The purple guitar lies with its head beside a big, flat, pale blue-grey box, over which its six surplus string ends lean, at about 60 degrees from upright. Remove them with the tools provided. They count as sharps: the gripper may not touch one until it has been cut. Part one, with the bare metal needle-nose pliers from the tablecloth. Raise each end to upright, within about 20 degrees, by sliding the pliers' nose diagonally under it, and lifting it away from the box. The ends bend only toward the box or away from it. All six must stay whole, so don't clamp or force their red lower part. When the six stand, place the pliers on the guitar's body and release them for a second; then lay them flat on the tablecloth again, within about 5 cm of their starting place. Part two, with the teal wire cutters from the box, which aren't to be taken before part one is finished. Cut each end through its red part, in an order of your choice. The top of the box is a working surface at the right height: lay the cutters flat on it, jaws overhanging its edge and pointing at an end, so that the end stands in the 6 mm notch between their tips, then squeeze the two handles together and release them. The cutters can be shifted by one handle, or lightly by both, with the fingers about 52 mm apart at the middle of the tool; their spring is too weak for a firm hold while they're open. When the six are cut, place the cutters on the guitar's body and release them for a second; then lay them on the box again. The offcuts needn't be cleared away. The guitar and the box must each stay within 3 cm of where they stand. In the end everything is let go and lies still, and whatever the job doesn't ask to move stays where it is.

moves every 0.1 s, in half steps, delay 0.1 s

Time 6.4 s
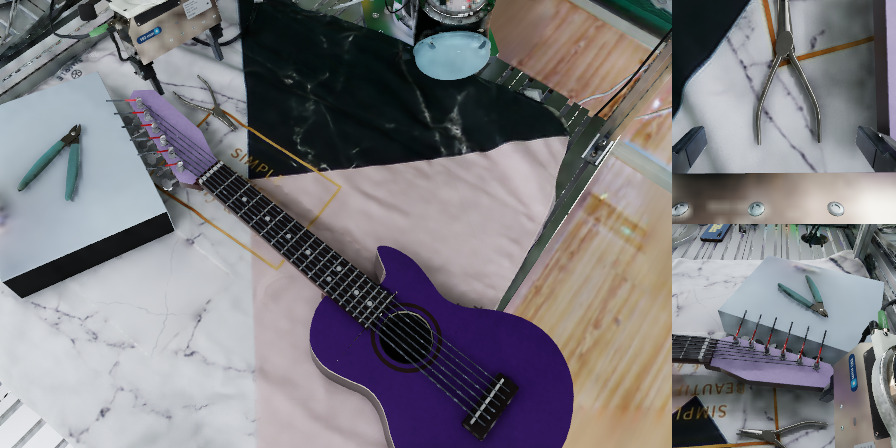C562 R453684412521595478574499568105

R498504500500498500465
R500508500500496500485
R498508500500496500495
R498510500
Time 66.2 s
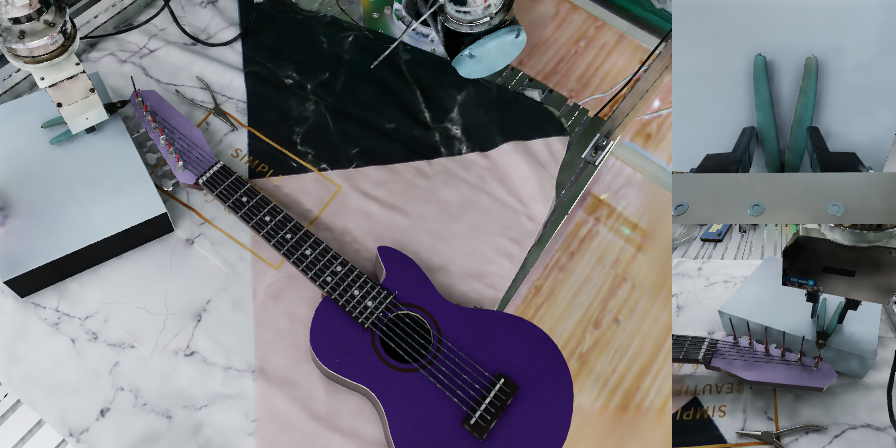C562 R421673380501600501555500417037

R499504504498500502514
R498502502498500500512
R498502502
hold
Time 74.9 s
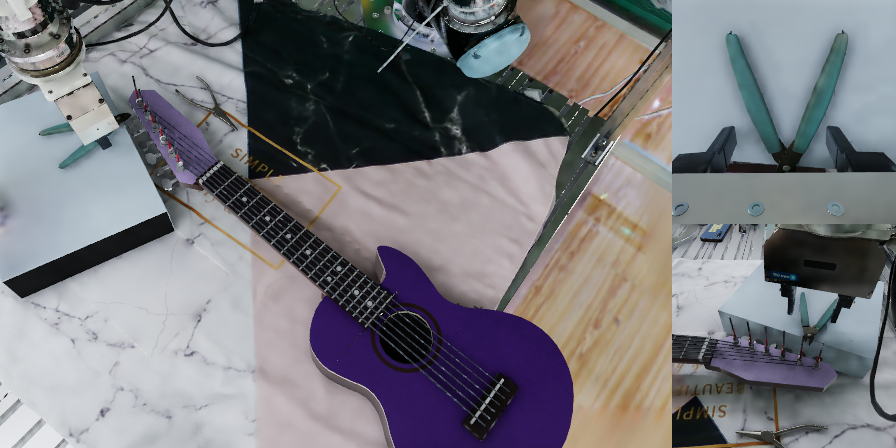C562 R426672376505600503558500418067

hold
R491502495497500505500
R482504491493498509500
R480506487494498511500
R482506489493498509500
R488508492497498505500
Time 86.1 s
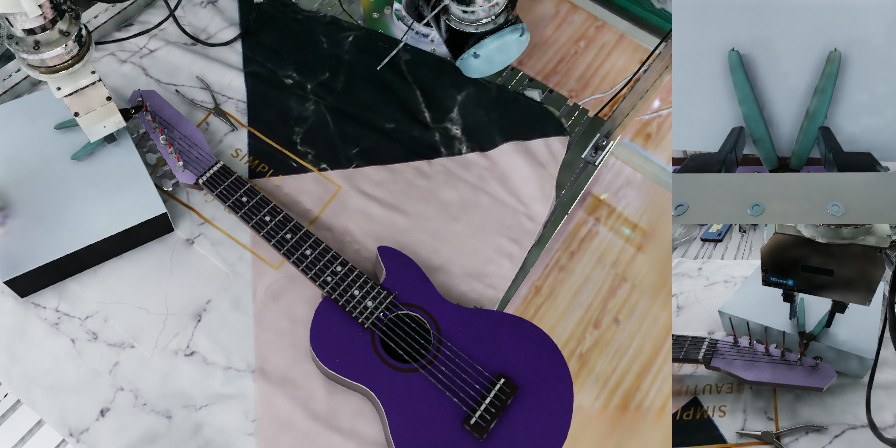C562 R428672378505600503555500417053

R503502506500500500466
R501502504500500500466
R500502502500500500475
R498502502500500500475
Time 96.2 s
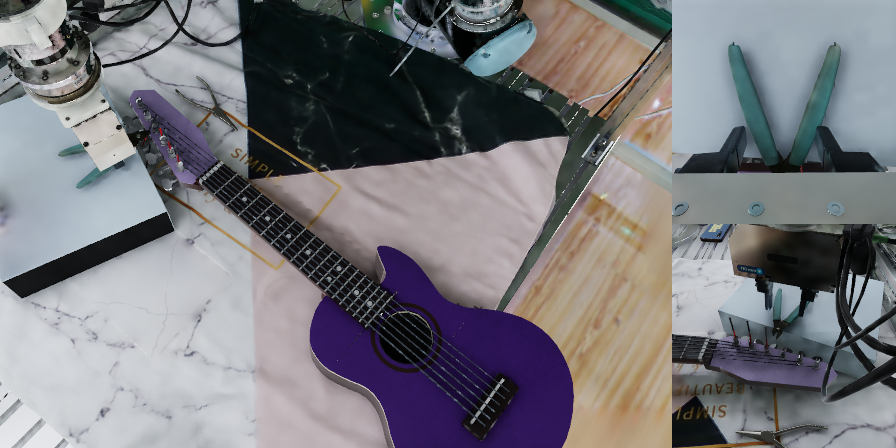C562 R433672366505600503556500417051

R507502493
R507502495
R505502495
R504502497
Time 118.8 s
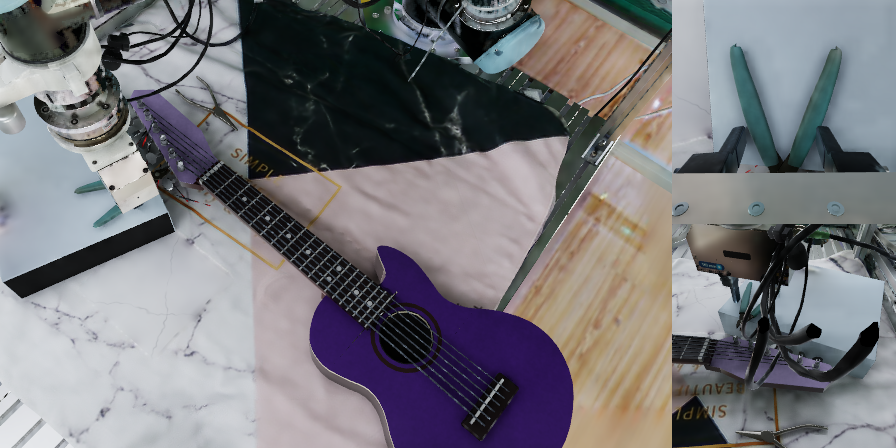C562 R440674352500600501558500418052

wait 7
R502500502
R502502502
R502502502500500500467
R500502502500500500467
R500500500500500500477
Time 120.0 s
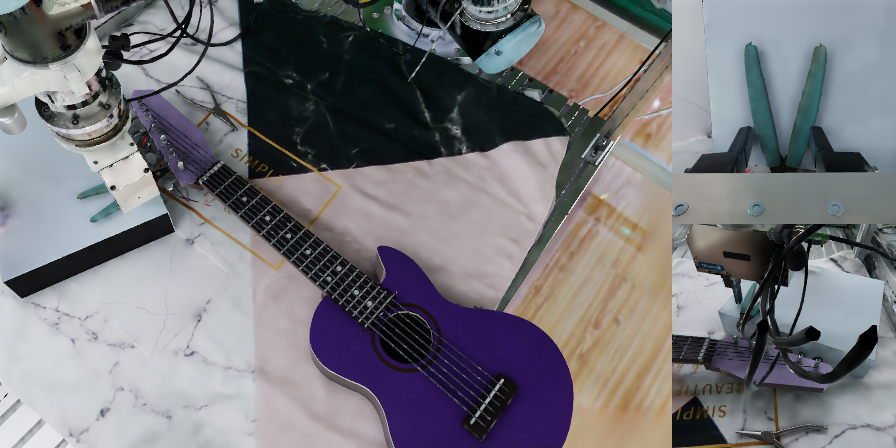C562 R441674352501600501558500418039

R498500500498500500484
R498500500500500500484
R498500500500500500484
R498488498
R495476497
R493454495
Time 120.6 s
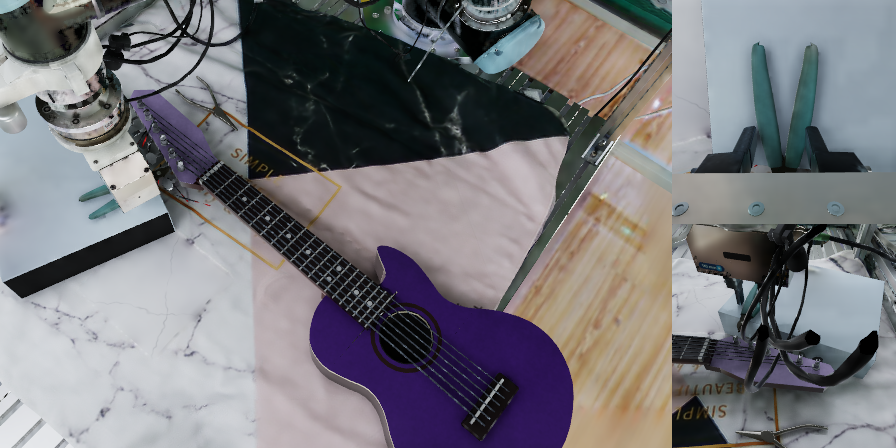C562 R441674352501600500558500418036

R491436493
R493444493
R495458495
R497474496
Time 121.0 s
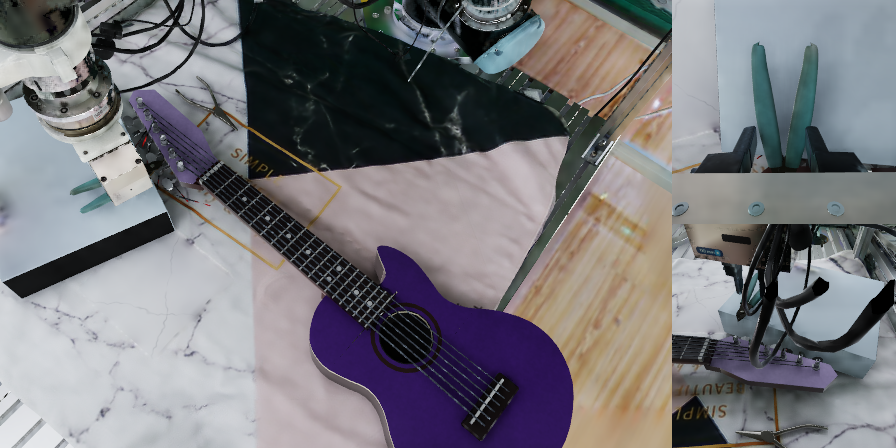C562 R440668352501600501558500418036

R498486498
R500492498
R500496500
hold
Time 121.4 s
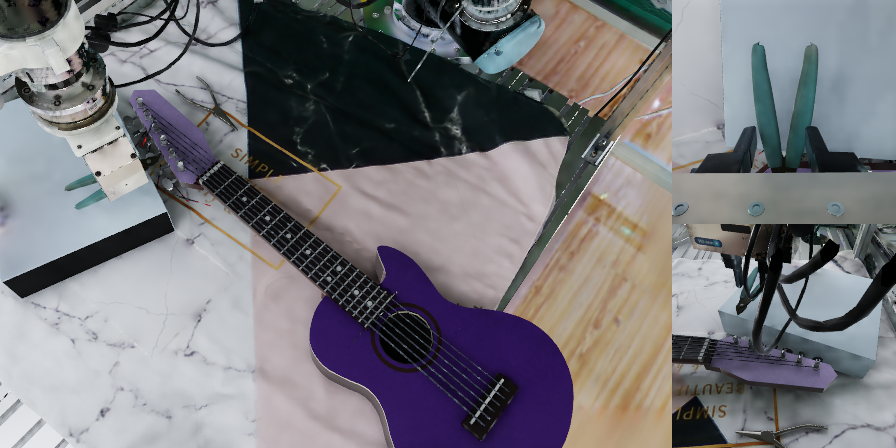C562 R439666351501600501558500418036

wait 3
R506502489500496500490
R523502457500482500490
R550502412500460500490
R587504359500434498490
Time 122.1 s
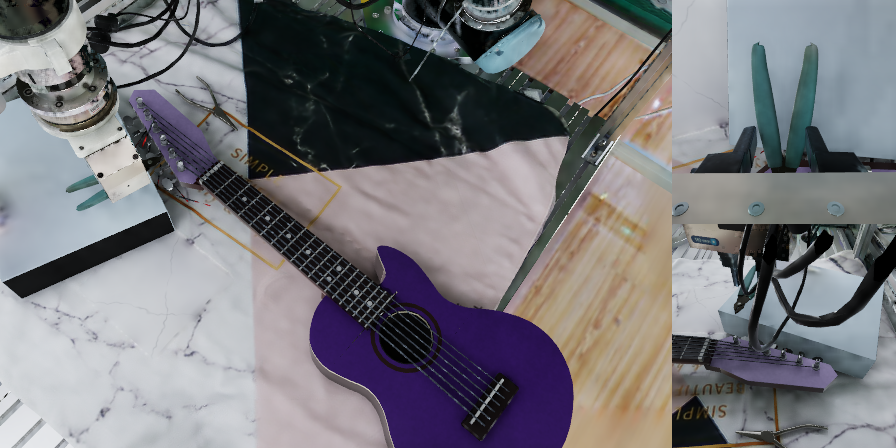C562 R440665350500600501560500420036

R630506309500408498490
R677508269499386496490
R650508312499406496490
R686510296499394496490
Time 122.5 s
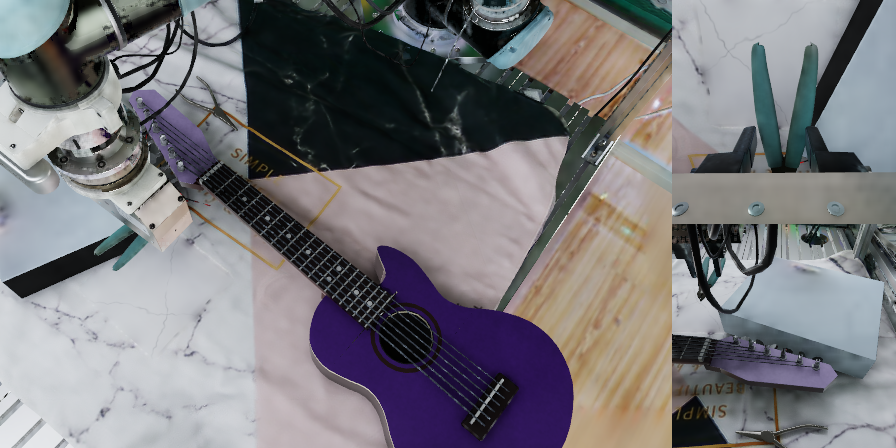C562 R454665329501600501583500444036

R641508352500422498490
R686510330500406498490
R732512314499390496490
R696512351500408498490
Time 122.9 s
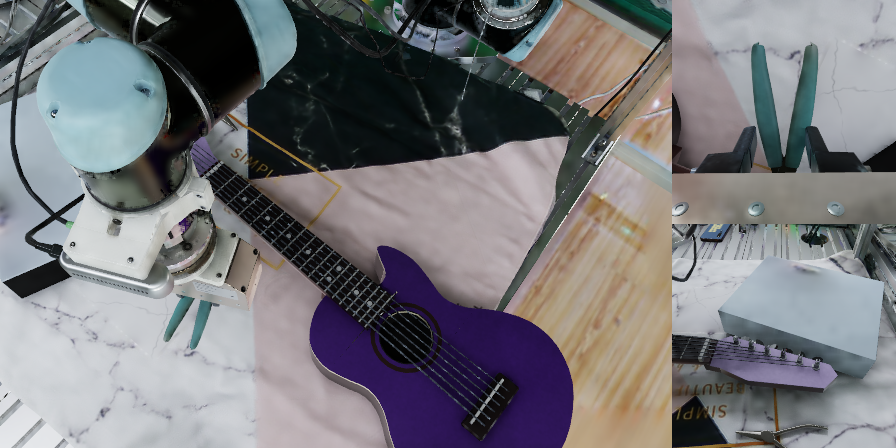C562 R474666308501600501598499480036

R735514342501396496490
R676512389502424498490
R710514385501414496490
R732516387501408496490
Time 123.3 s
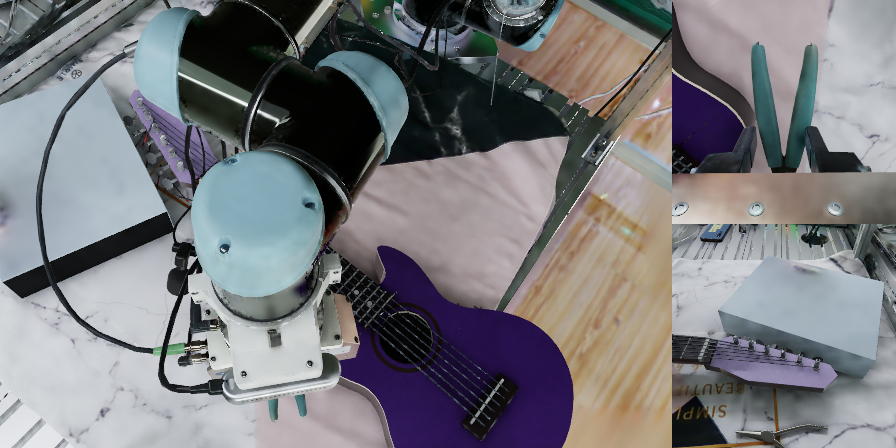C562 R499667289502600501598498521036

R690514413500426498490
R697516420500424498490
R678516435500434498490
R648514450500446498490
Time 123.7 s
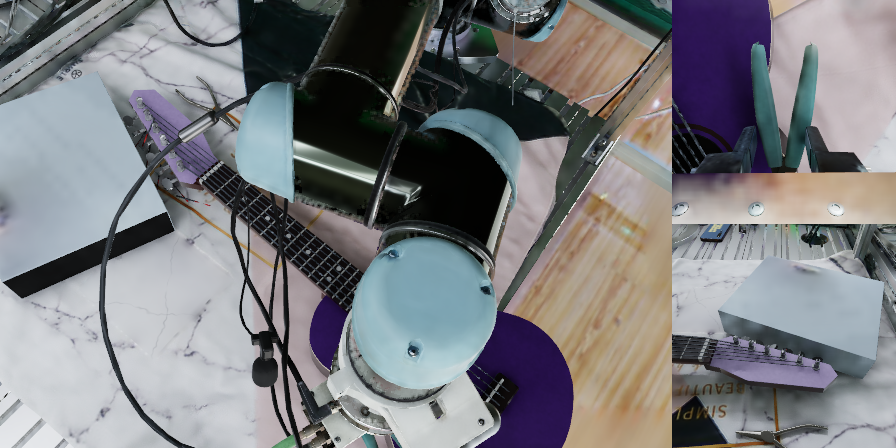C562 R523668278502600502585497552036

R604512466502462498490
R564508481502476498490
R535506490502488498490
R517506495500494500490
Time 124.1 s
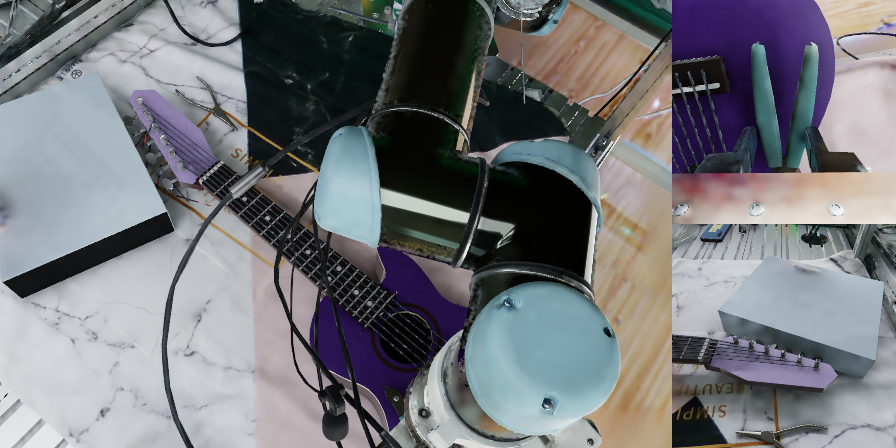C562 R538669273503600503574496567036

R508506497
R504506497
R502506500
R500504500
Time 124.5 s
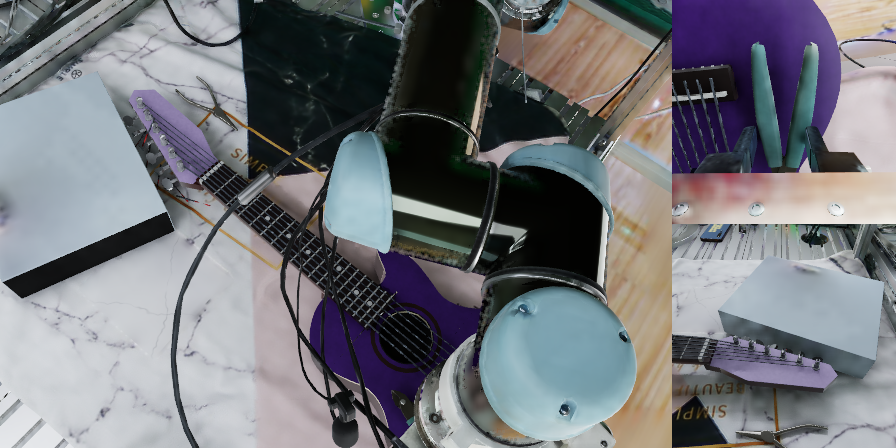C562 R539669272503600502573496568036

hold
hold
hold
hold
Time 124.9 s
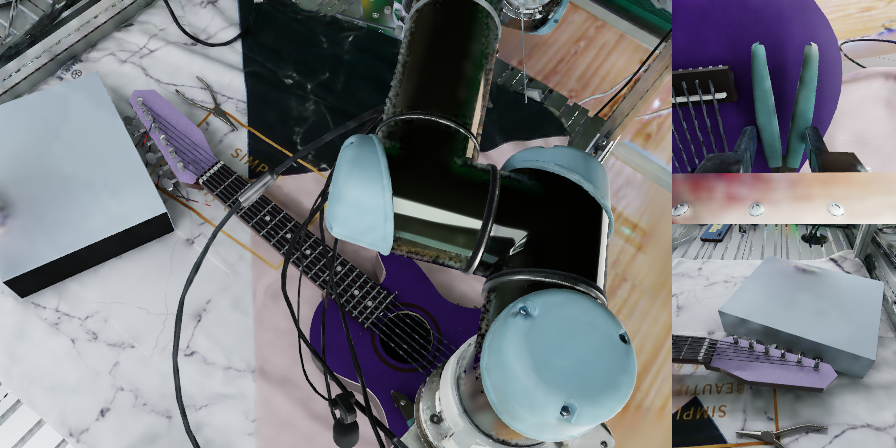C562 R539670272502600503573496568036

hold
R498510500
R498530500
R498540500
R498536500
R498526500
R498514500
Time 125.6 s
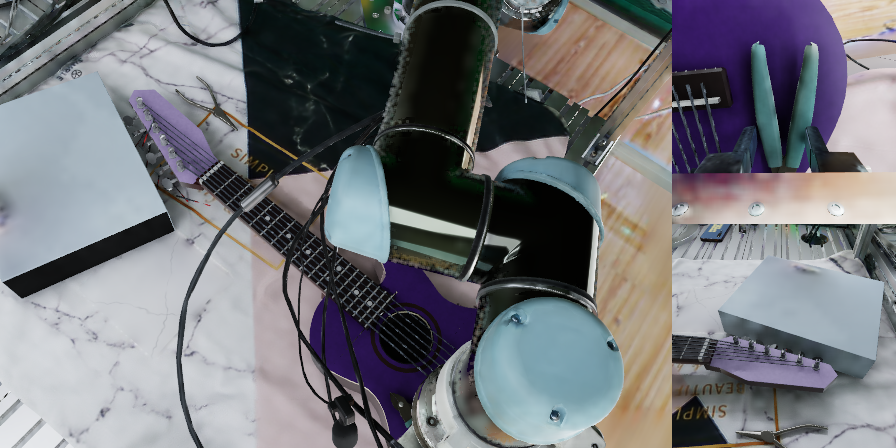C562 R539673272502600503573496568036

R498508500
hold
hold
hold
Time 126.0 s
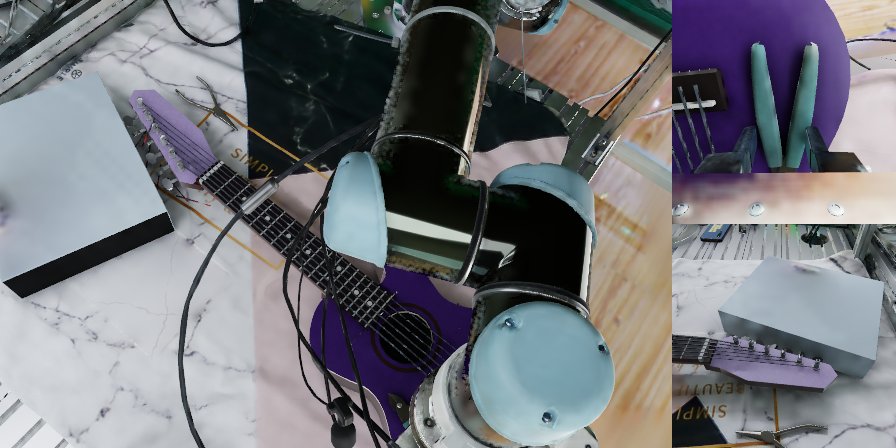C562 R539675272502600503573496568036

hold
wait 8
R502500500500500500540
R502500500500500500540
R502500500500500500538
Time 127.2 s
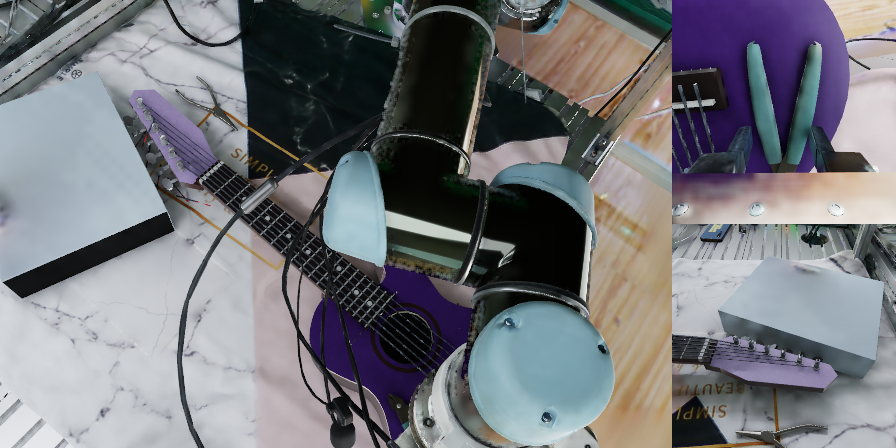C562 R539675272502600503573496568053

R500500500500500500518
R500500500500500500505
hold
hold
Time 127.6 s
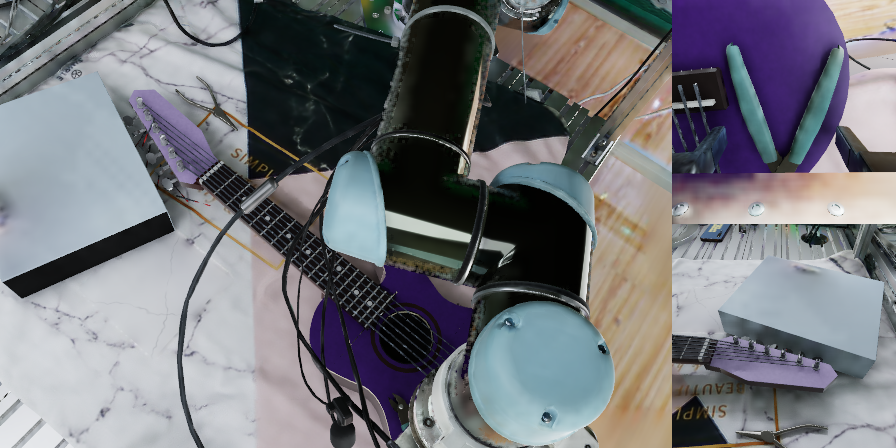C562 R539675272502600503573497568080

hold
R500502500
R500504500
R500506500
R500506500
R500506500
R500504500
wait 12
R500500500500500500460
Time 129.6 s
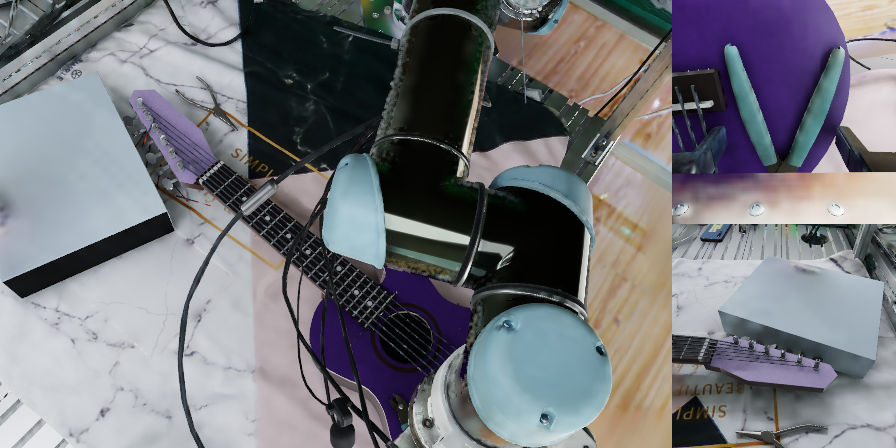C562 R539676272502600503573496568080

R500500500500500500460
R500500500500500500460
R500500500500500500470
R500500500500500500481
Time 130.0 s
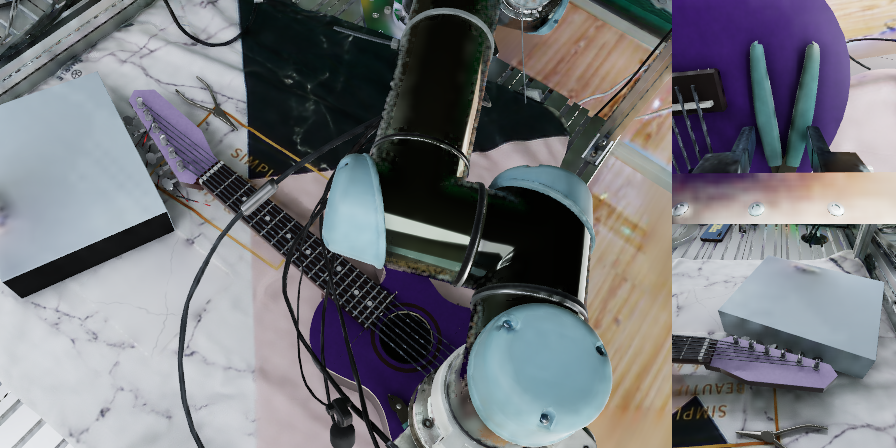C562 R539676272502600503573496568037

R500500500500500500484
R500500500500500500484
R500500500500500500484
R500486500
R500470500
R500436500
R500404500
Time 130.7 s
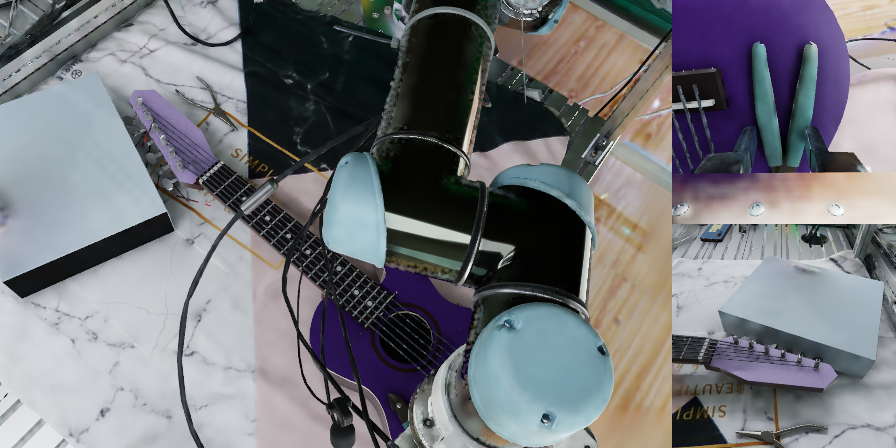C562 R539674272502600503573496568036

R500414500
R500432500
R500456500
R500474500
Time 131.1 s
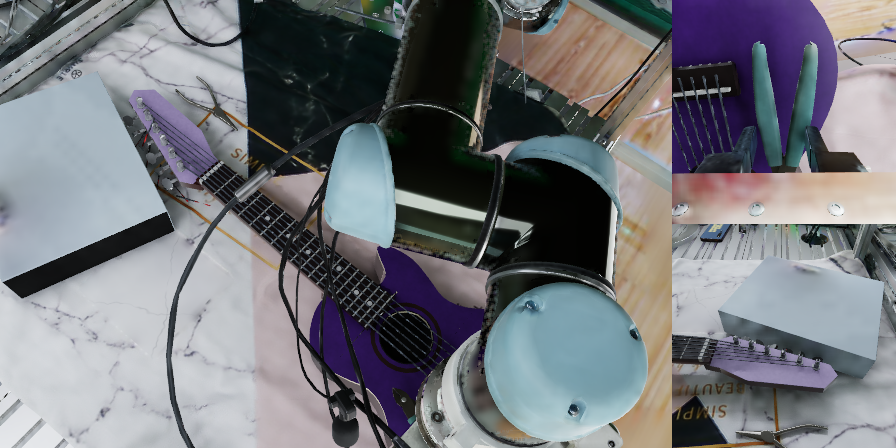C562 R539666272503600503573496568036

R500486500
R500496500
hold
R500506500
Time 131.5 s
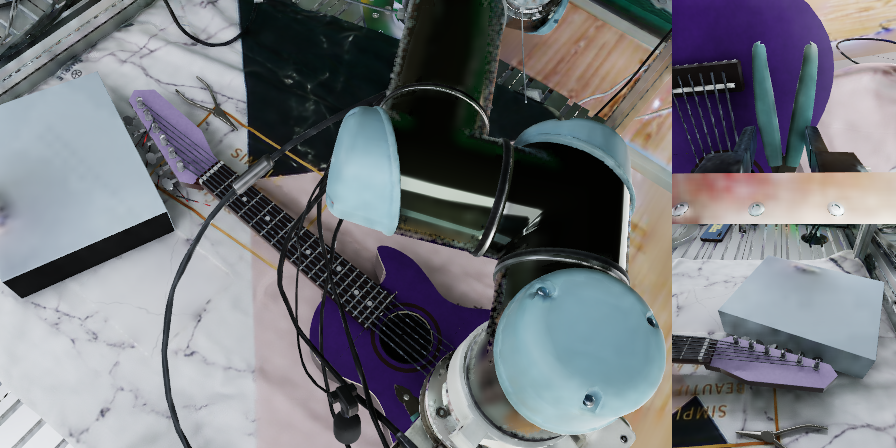C562 R539662272502600503573496568036

R500508500
R500508500
R500508500
R500504500
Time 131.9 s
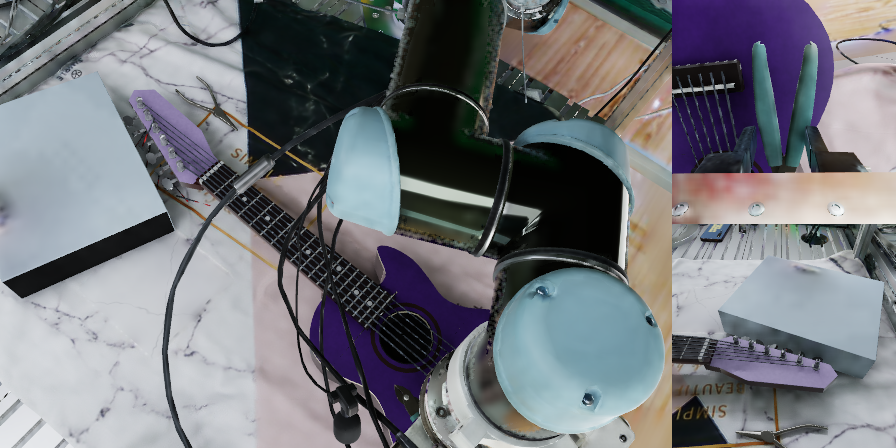C562 R539662272502600503573497568036

hold
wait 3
R480500503500502500490
R423502515500510500490
R338504538500524500490
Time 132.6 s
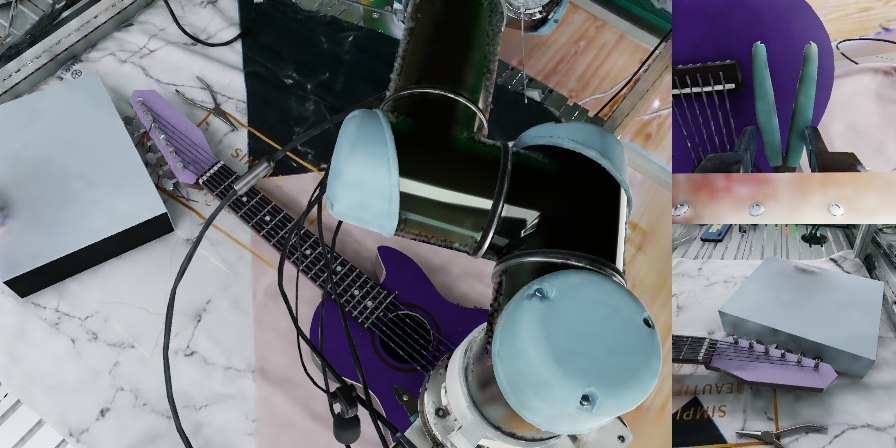C562 R539663272502600503573497568036

R242506571500538500490
R272504566498534500490
R211506602498544502490
R281504584498534502490
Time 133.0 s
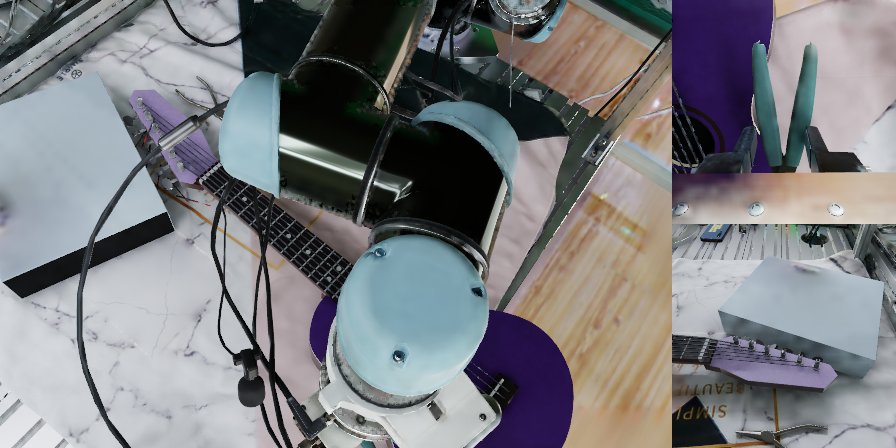C562 R515664278503600502581496559036

R220506631498546502490
R285504608498536502490
R228506662498548502490
R291506631498536502490
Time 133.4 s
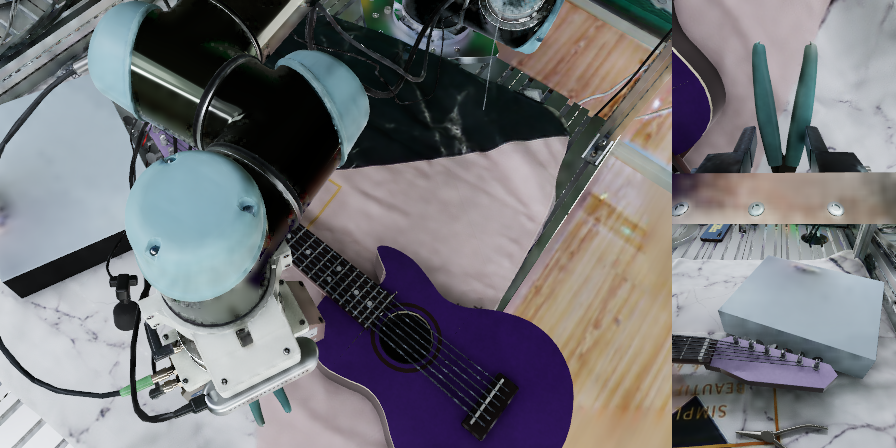C562 R485665291502600501590497544036

R242508686498548502490
R304506649500536502490
R271508702500546502490
R328506659500534502490
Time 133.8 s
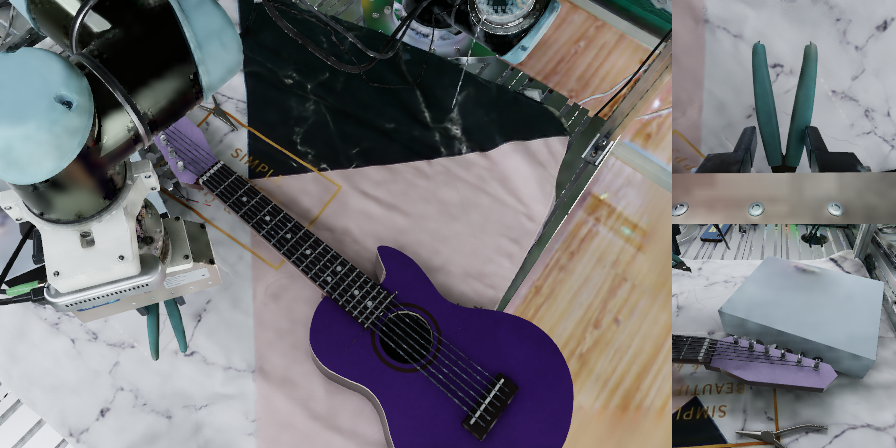C562 R457666310502600500596498528036

R309508701500542502490
R360506654500532502490
R353506682500536502490
R365506681500534502490
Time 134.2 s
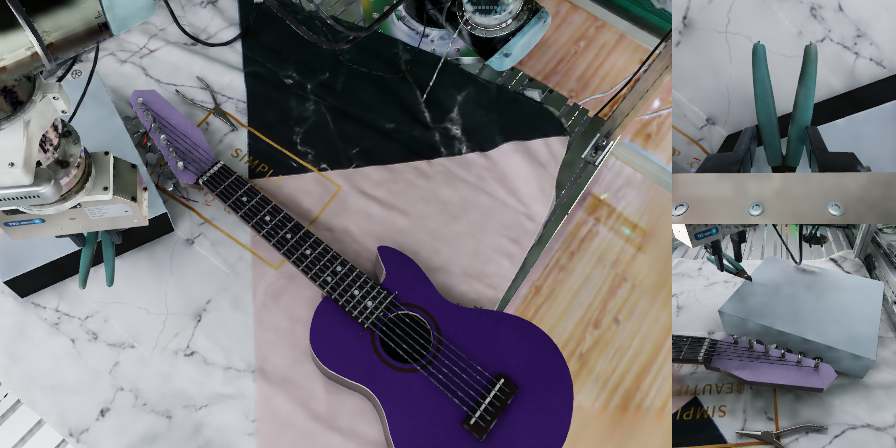C562 R435667331501600500599499512036

R386506662500530502490
R419504619500522502490
R452502575500514502490
R475500541500508502490
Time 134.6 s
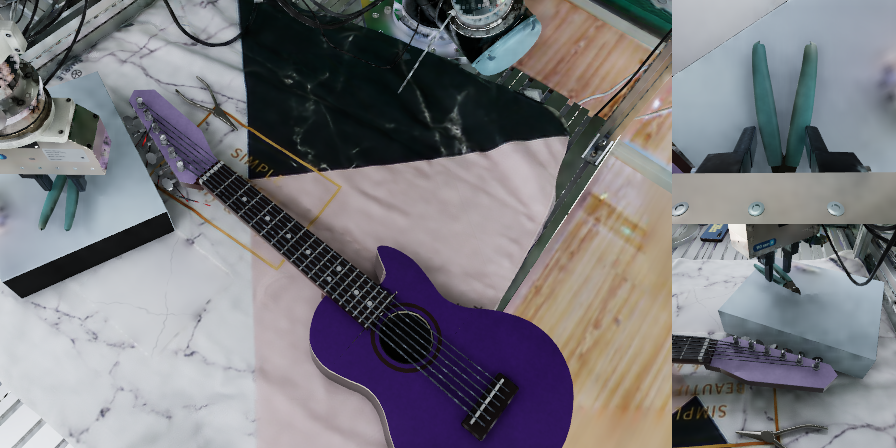C562 R422668348501600500600499500036

R487500520
R493498509
R495498505
R496498503
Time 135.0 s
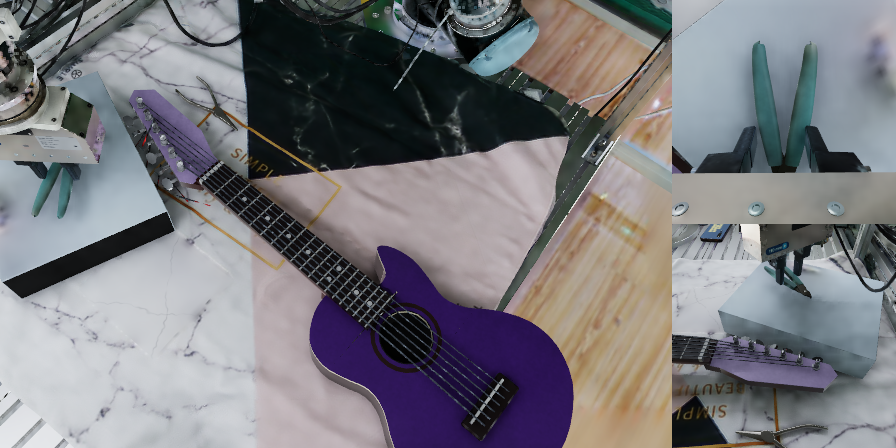C562 R419668353500600500600500497036

hold
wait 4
R502510500
R502530500
R502540500
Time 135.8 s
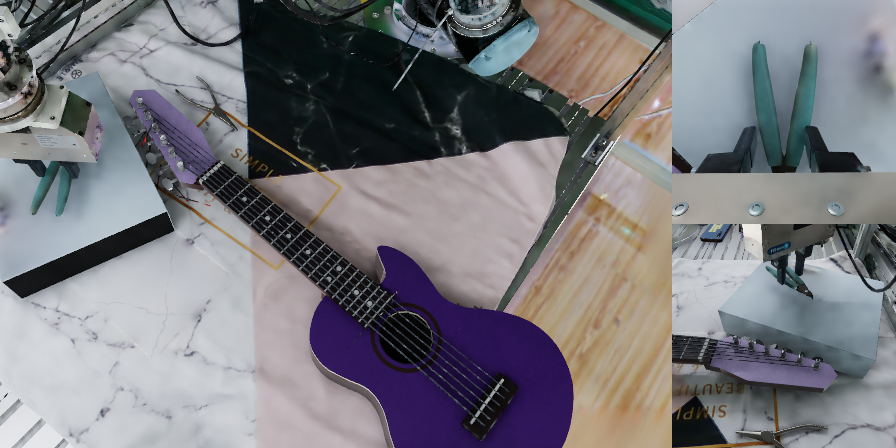C562 R419668353500600500600500497036

R502538500
R502530500
R502520500
R502514500
